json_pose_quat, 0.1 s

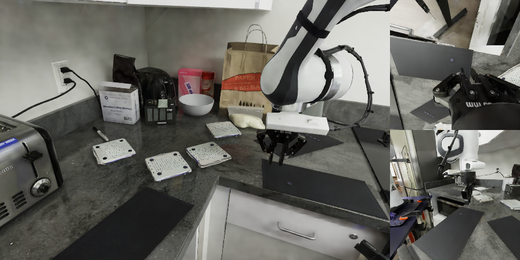R 495 -62 62, 0 -1 -100, 51 86 -1, 26. Camera 42 357 447, 84 -30 -46, -33 -95 3
{"arm": {"position": [0.495, -0.062, 0.062], "rotation": [0.001, -0.264, -0.965, 0.005], "gripper": 0.026}}

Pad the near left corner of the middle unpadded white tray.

{"arm": {"position": [0.464, -0.081, 0.064], "rotation": [-0.002, -0.269, -0.963, -0.002], "gripper": 0.025}}
